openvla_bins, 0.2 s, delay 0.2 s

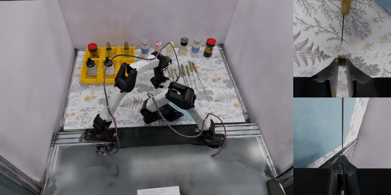R 205 98 1319, 75 -13 65, 35 -75 -56, 1. L 70 -66 1434, 15 73 67, -76 52 -39, 13. Camera 1155, 0 -61 -79

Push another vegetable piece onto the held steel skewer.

128 128 128 128 128 128 0 128 128 128 128 128 128 30
